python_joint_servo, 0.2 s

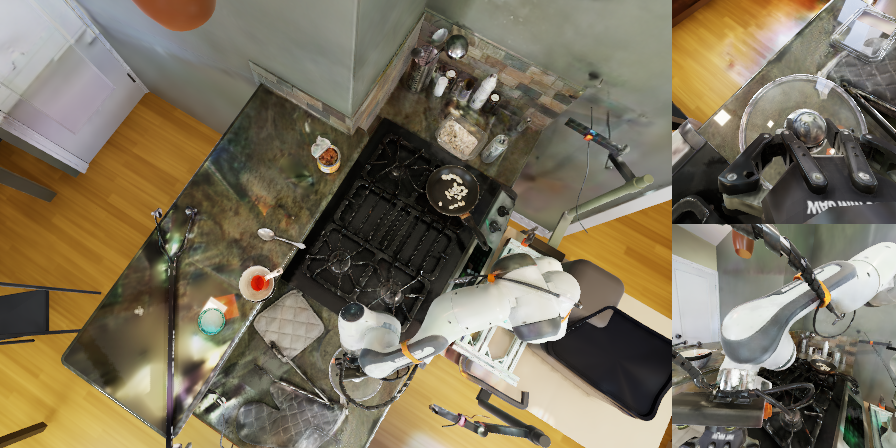R joints 28 20 17 -113 39 129 67, 362 512 118, -37 45 -81, 77 64 1, 44. Camera 520 386 1540, 12 -19 -97, -85 -53 0
arm.servo_j([0.487, 0.350, 0.301, -1.970, 0.672, 2.255, 1.176])
arm.gripper.move(0.044)

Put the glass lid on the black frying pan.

arm.servo_j([0.484, 0.325, 0.300, -1.985, 0.661, 2.246, 1.193])
arm.gripper.move(0.004)
